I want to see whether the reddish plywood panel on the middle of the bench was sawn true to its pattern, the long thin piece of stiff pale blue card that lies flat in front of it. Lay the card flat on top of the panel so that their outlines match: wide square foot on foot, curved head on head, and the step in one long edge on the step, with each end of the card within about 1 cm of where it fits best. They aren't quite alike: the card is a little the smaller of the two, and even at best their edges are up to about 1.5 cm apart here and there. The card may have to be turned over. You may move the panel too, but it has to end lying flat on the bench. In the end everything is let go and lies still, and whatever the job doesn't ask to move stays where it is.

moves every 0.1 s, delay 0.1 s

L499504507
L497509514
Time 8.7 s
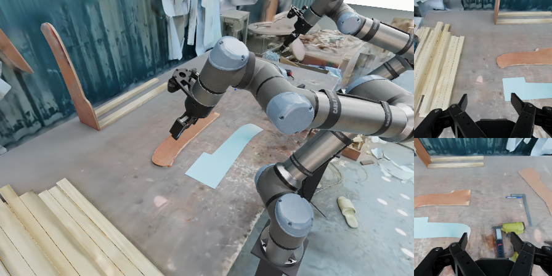C540 R600610569457586527554501584087 L484616398461588527554499584087

L494520531
L491531546
L487543565
L484553580499500499500
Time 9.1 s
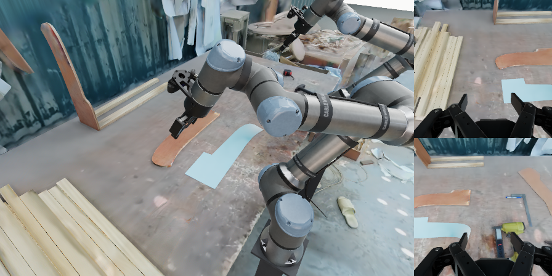C540 R600610569457586527554501584087 L483620404461588527554499584087

L483559591
L482563597
L483565601
L483567602499499499500
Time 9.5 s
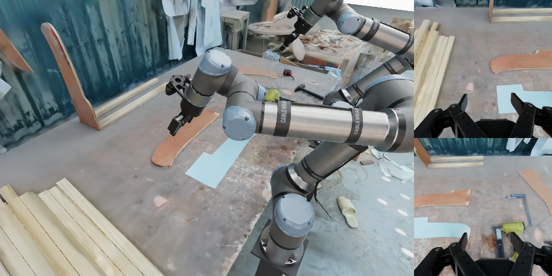C540 R600610569457586527554501584087 L478633424462589526554499584087

L483567603
L483568603
L482567603
L482567603
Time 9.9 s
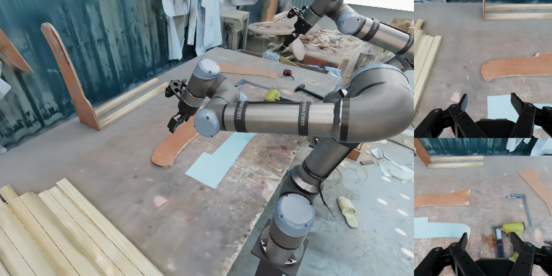C540 R600610569457586527554501584087 L473649448463589525554499584087

L482567602499500500500
L482567602
L482567602499500499500
L482568602
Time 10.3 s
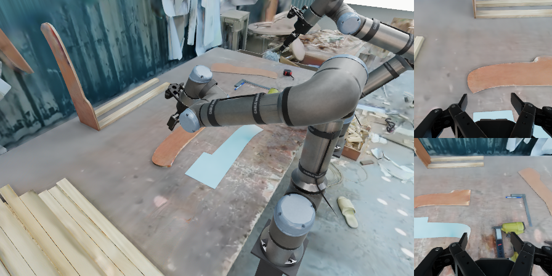C540 R600610569457586527554501584087 L468665473463590524554499584087

L481568603499499499500
L481568603
L481568602
L482568602
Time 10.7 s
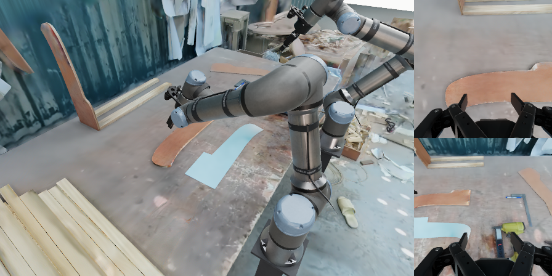C540 R600610569457586527554501584087 L463681497464590523553500585087

L483567597499500499500
L484565593
L486562582
L487560573
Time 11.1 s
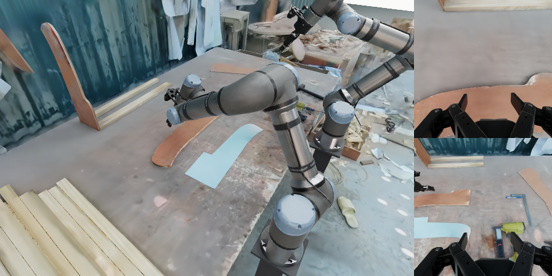C540 R600610569457586527554501584087 L458697521464590523553500585087

L490553558
L492547545
L495536531
L497527520
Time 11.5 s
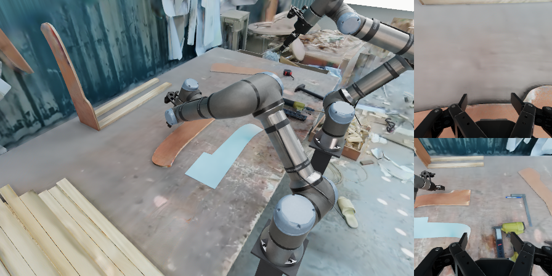C540 R600610569457586527554501584087 L455710536464591522553500585087

L499518511
L500511506
L500506504
L500503502
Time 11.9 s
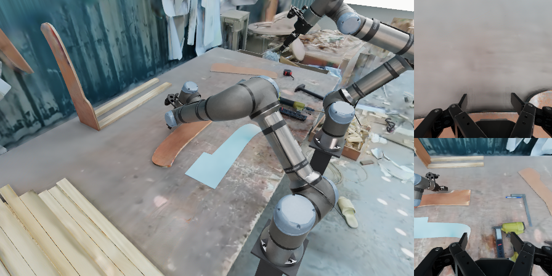C540 R600610569457586527554501584087 L454715539465591522553500585087

L500502502
hold
hold
hold
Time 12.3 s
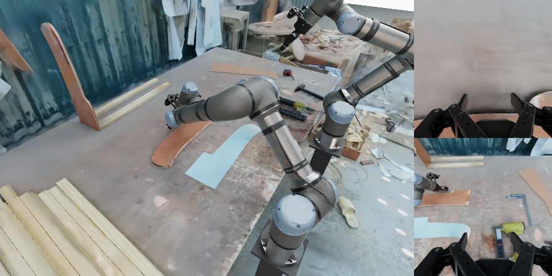C540 R600610569457586527554501584087 L454715540464591522553500585087

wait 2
L502504498
L504509497
L505512496
L506515495
L505514496
L505512496
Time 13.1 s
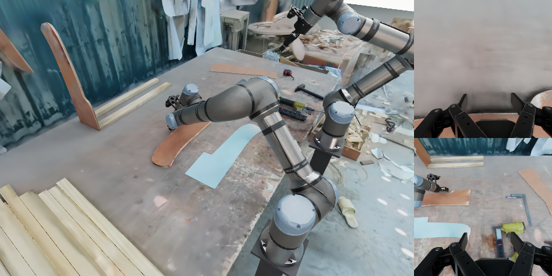C540 R600610569457586527554501584087 L455718539464591523553500585087

L503508497
L502506498
L502503499
L501502499
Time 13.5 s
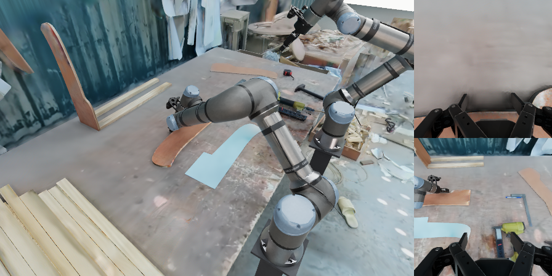C540 R600610569457586527554501584087 L456720539464591523553500585087

L501502499
L501502499
L501502499
L501502499
R497503494499501501495 L501502499
R494507488499501502495 L501502499
R487516473497502504490 L501502499
R481523460496503507490 L501502499
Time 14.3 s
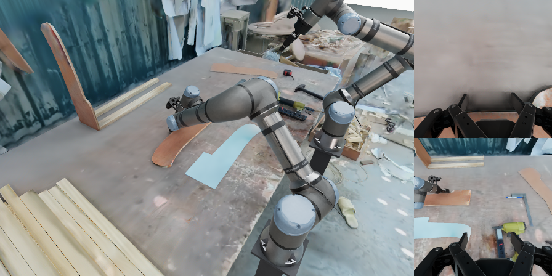C540 R599611567456586526555502584084 L456720539464591523553500585088

R474532444495505510489 L502501499
R468539431494506512490 L502499498
R464544422493507513489 L506498496
R462548417492507514490 L509496494
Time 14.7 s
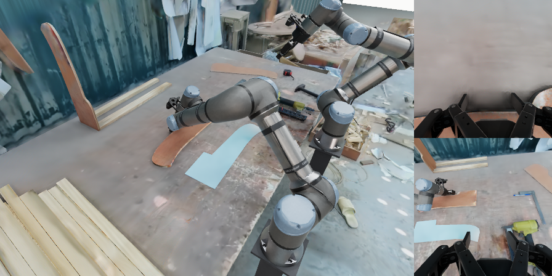C540 R594617555451584525557509582075 L456720539464591523553500585088

R460549414491507515489 L518496488
R460550413491507515490 L524496483
R460550412491508515491 L533496477500502500500
R461550412491508516492 L540496472500504500500
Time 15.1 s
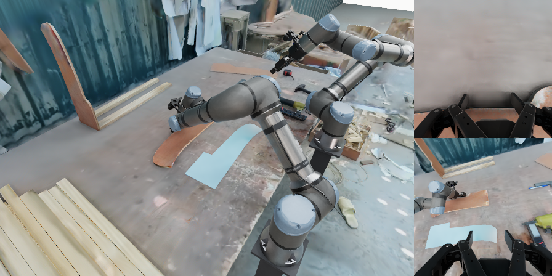C540 R585629535443579523560521577066 L460720536465591522553500585088

R467549412491508516495 L545496468500505500500
R473549413490508517500 L549497466500505500500
R482548415490509518500 L551497465500505500500
R490548418489509519500 L552497464500505500500
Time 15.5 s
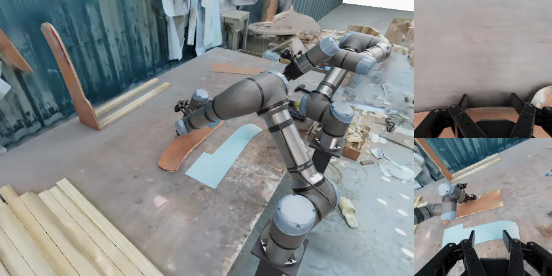C540 R576641514435573521562535570060 L470719529465591523556500583088

R496547420489509520500 L553497464500505500500
R501546422489509520500 L554497465500505500500
R504545423489509520500 L554497465500504500500
R506546423488510521500 L554498465
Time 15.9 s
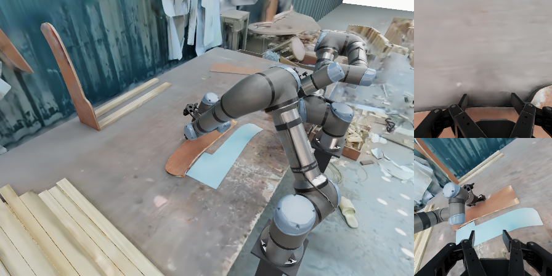C540 R575653495426564521561550561060 L483719520466591524559500581088

R508546422488510521500 L554498465
R509547422488510522500 L554498465
R513548422488510522500 L554498465
R516550422487510523500 L554498465
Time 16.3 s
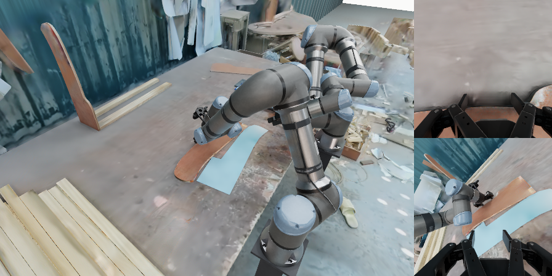C540 R576664476418553522556566550060 L496719512467591525561500580088

R521551424487511523500 L554498465
R524551425487511523500 L554498466
R529552424486512524500 L554498466
R532553424486512525500 L553498466
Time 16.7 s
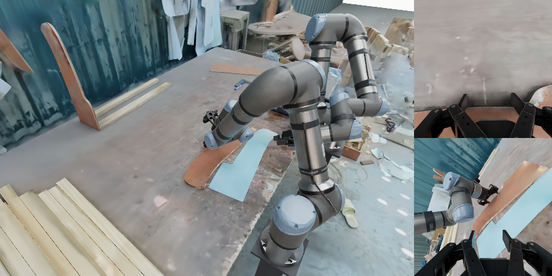C540 R581676457412540525547580537060 L509719504467591525561500579088

R534556424485512526500 L553498465
R535558424485513526500 L553498465
R531559430486512526500 L553498465
R527560435486512525500 L553498465
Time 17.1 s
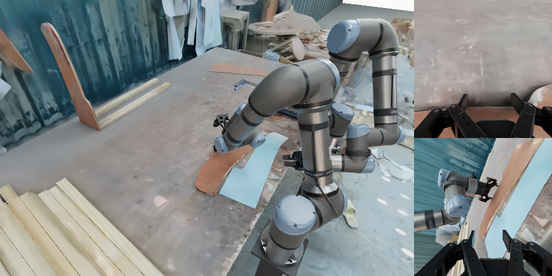C540 R590690436408522532530593520060 L524719495467591525561500579088

R519561448487511524495 L550499468
R512561458488511522495 L547499470
R505557470489510519495 L538499476
R500553479490509517490 L530499481
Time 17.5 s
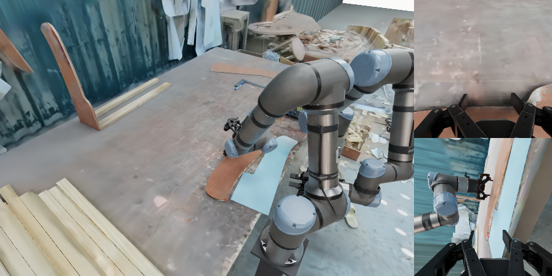C540 R594702425408510538514599509058 L535719488467591525561500579088

R498543486492507513500 L519494487
R497534491494505511500 L511489493
R498522495496503507500 L500475494
R499513497498502504504 L492463493500500498500
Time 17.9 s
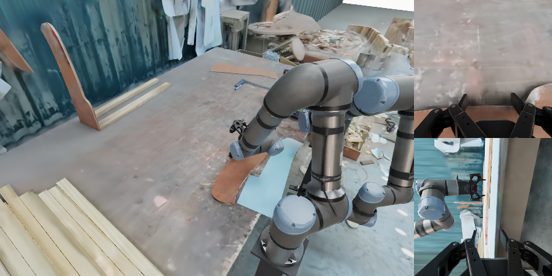C540 R594713420410502544503600501050 L540718484467591525561500579088

R499507499499501502505 L481451479501501493500
R499504500500501501505 L472443464501502488500
R500502500500501501505 L464440446500503483500
L459439433500503480500
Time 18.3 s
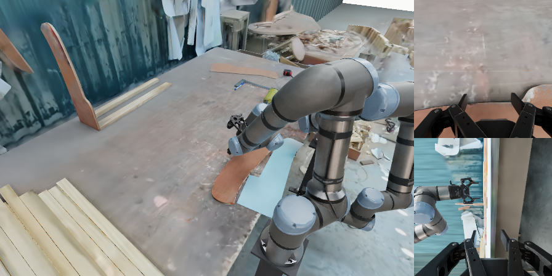C540 R594716420410500545500600500054 L536707480472592525561497579088

L456440424500504477500
L454440419501504476500
L454440416501504475500
L454439415501504475500
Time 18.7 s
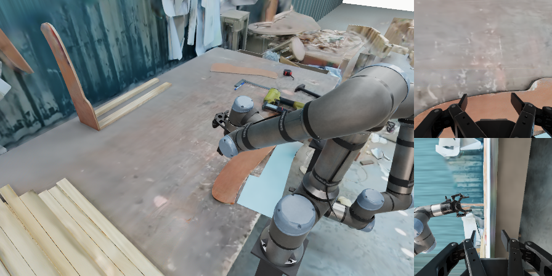C540 R594716420411500545500600500055 L526693463490596525562487577088

L454437416502503475500
L454437415502503475500
L454436415502503475500
L454436415501503475500
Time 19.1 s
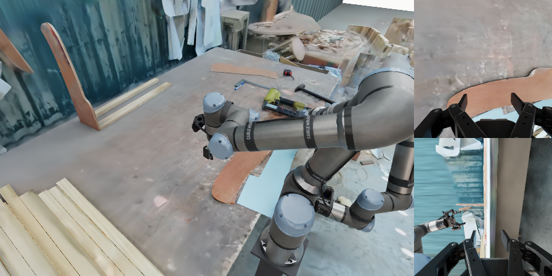C540 R594716420411500545500600500055 L514679442511596525560473575088

L453436415501504475500
L453436415501504475500
L454438417501504475500
L455440418501504476500
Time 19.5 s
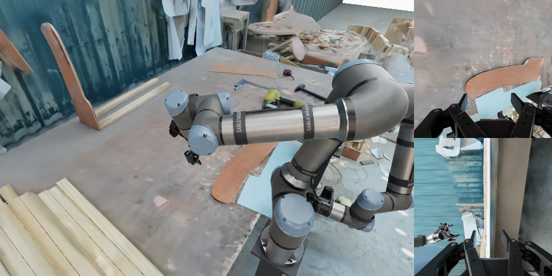C540 R594716420411500545500600500055 L501663419534591525555459573088

L463450431501503480500
L470459444501502484500
L480472462501502489500
L488483477501501493500
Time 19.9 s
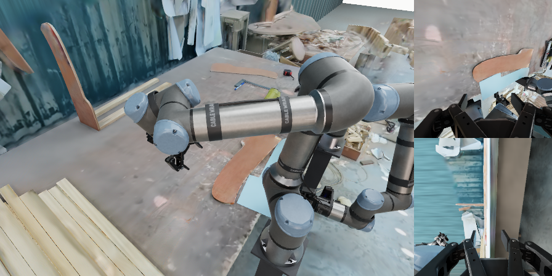C540 R594716420411500545500600500055 L493652405548584524550451572088

L493490487500501497500
L496495493
L498497497
L499498498
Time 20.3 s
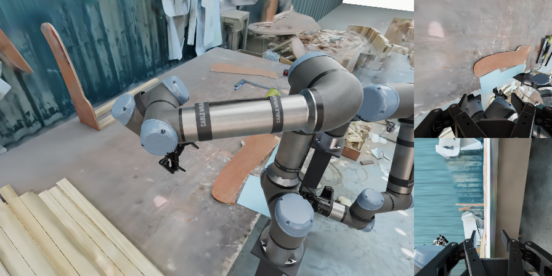C540 R594716420411500545500600500055 L491649400552582524548449571088

hold
hold
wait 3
R496500501500500500492
R492500503500500500492
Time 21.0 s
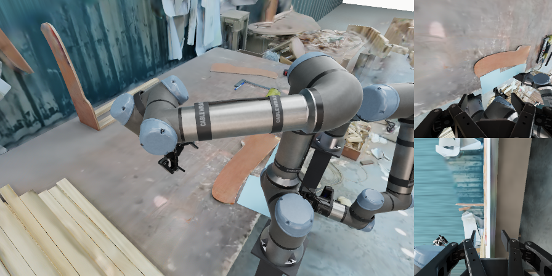C540 R594716420411500545500600500055 L491649400552582524548449571088

R484500506500499500485
R477500509500500500485
R474500510500500500472
R473500510500500500475
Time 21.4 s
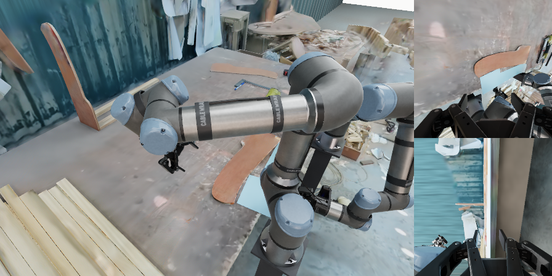C540 R591716421411500545500600500044 L491649400552582524549449571088

R479500508500500500460
R486500506500500500460
R492500504500500500471
R496500503500500500478
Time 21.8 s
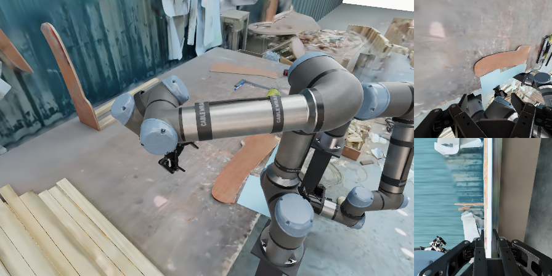C540 R586716423411500545500600500010 L491649400552582524548449571088

R498500502500500500490
R498500501
hold
hold
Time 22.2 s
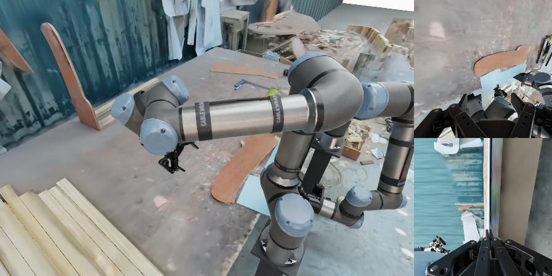C540 R585716423411500545500600500002 L491649400552582524548449571088

R500496500
R501492500
R500482501
R499473502500500499498
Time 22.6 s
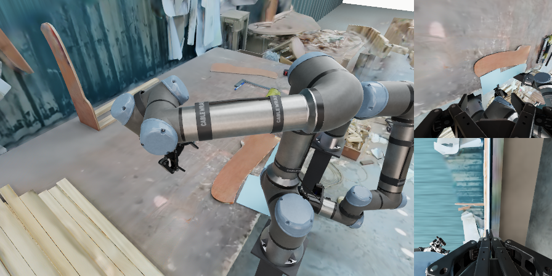C540 R585715423411500545500600500002 L491649400552582524548449571088

R491467509499500497498
R483463516499500496498
R472466526498500494498
R464469534497500492498
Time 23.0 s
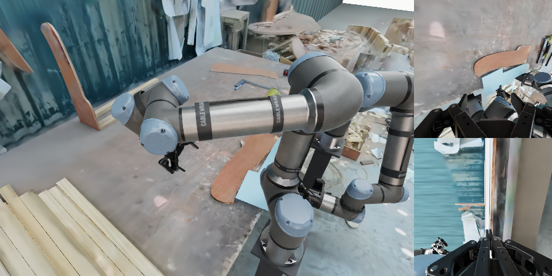C540 R583708425411502545501600499002 L491649400552582524548449571088

R459476540497500491498
R456482543497500491498
R461488537497500492498
R467492531498499494498
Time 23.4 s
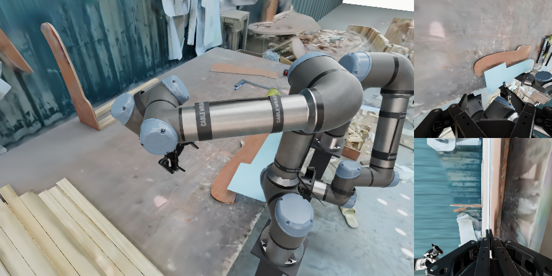C540 R573702434411509545509600497002 L491649400552582524548449571088

R478495521498499496498
R487497513
R493498506
R497499503
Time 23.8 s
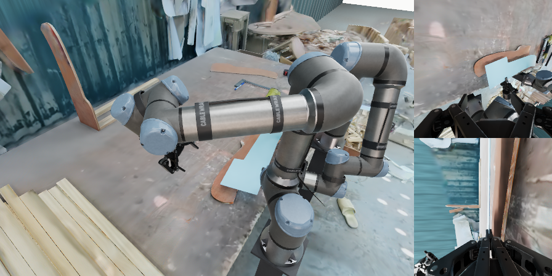C540 R567700440411513544513599495002 L491649400552582524548449571088

hold
hold
hold
hold
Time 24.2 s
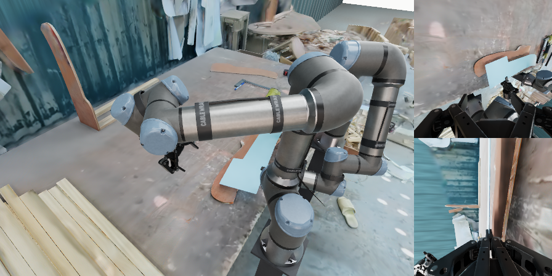C540 R566700441411514544513599495002 L491649400552582524548449571088

hold
R499498505500500498498
R497495512500499497498
R492489526499498494498
R487483538499496491498
R485476546502495488498
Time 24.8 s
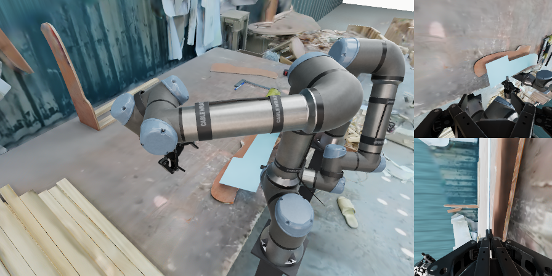C540 R565698444411517543517598495002 L491649400552582524548449571088

R484471551505495486498
R487464550512494483498
R489459548518494482498
R494454542528494480498
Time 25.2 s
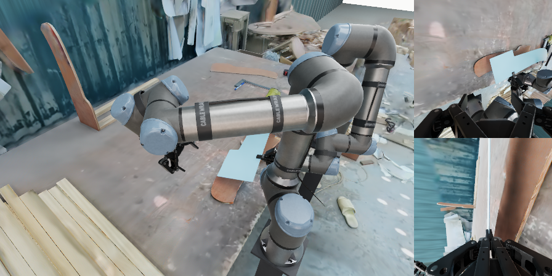C540 R561691456412526540529596502002 L491649400552582524548449571088

R497450537535494479498
R502448532542494477498
R504447527547494476498
R507449523550493475498
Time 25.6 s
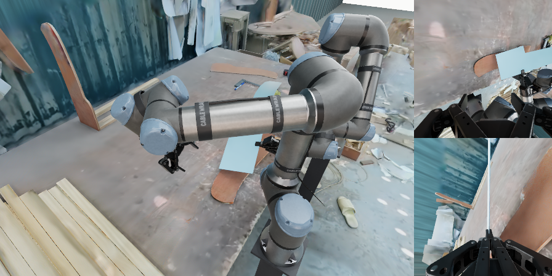C540 R561681464414528543542586527002 L491649400552582524548449571088

R508451520551492474498
R510457518551491472498
R511461516551490471498
R512469514550489470498
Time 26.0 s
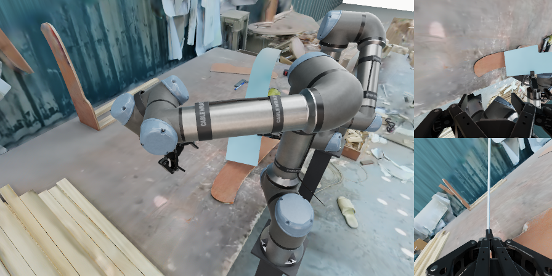C540 R562669469417526550555556562002 L491649400552582524548449571088

R513476512550488469498
R514485510549487468498
R515493509548487467498
R516502508547486466498
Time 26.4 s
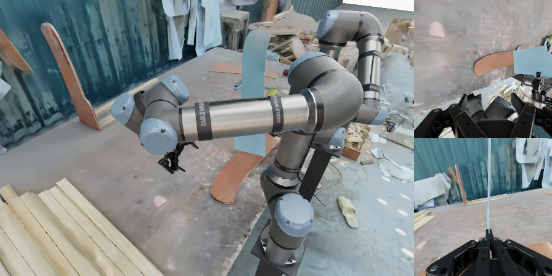C540 R566663472419525553556505583002 L491649400552582524548449571088

R516509507546486465498
R516516507545485464498
R516521507544485463498
R515528507543485463498
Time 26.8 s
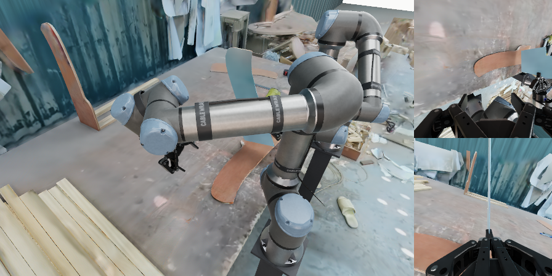C540 R569664474420528554543463583002 L491649400552582524548449571088

R515534508542484462498
R514542508540484462498
R513548508539483462498
R513553508538483462498 L504500505
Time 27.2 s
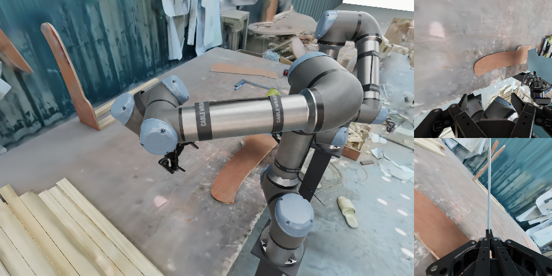C540 R573672476423533554515427566002 L491649400552582524548449571088

R513556508537483462498 L508499510499499501500
R513554508534485466498 L519499522498499504500
R513551507531486469498 L529498533496499506500
R512542506525489476498 L541497547495499509500
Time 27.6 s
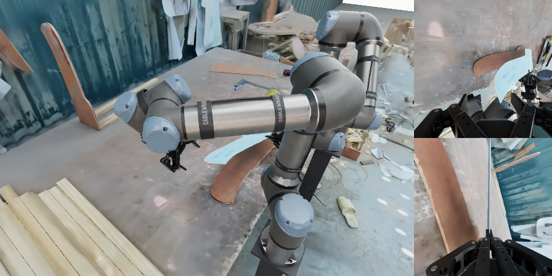C540 R576685478426539555482410540002 L493649402551583523549450572088

R510533505519492482498 L550497557494499510500
R507522503513495488498 L557496564493498512500
R505513502507497493498 L561496568492498512500
R503507501504498496498 L563496570492498513500
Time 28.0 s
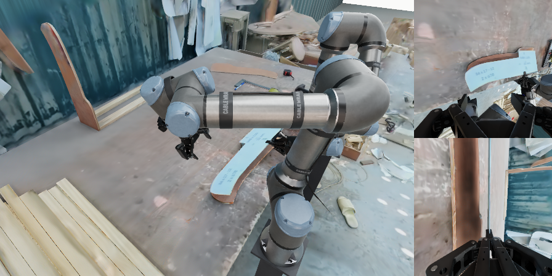C540 R578693479429541557465409522002 L503648415544588519552458574088

R501504501 L564495571492498513500
R501502501 L565495571492498513500
L565495571492498513500
L565495571492498513500
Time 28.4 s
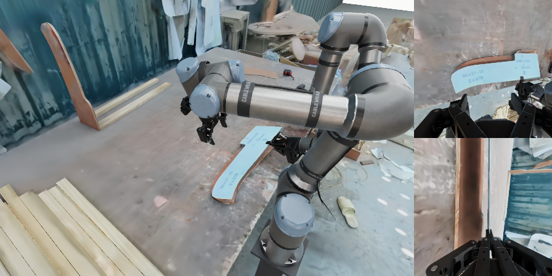C540 R579695479429542557462409520002 L518647432533593513555470578088

L565495571492498513500
L565495571492498513500
L564495571492498513500
L560495567493499512500
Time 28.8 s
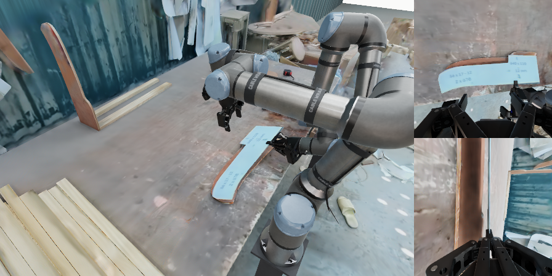C540 R579695479429542557462409519002 L533646450523597506556481581088

L556496562494499512500
L545496550495499510500
L536497540496499508500
L524498526497499505500
